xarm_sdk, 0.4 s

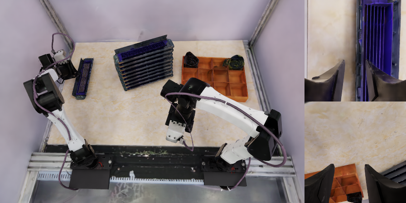R 154 -105 184, -9 13 -99, 28 95 10, 50. L 500 484 40, 75 -16 -65, 3 -96 27, 34. Camera -184 -40 956, 48 6 -88, 3 -100 -6
right.set_servo_cartesian([154.2, -105.4, 184.3, 174.5, -7.2, 164.1])
right.set_gripper_position(483)
left.set_servo_cartesian([500.4, 484.5, 39.6, 157.6, -45.6, 18.2])
left.set_gripper_position(328)

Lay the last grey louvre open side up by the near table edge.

right.set_servo_cartesian([154.4, -105.5, 184.5, 174.4, -7.1, 164.1])
right.set_gripper_position(486)
left.set_servo_cartesian([498.5, 483.5, 25.5, 158.7, -44.3, 16.9])
left.set_gripper_position(332)
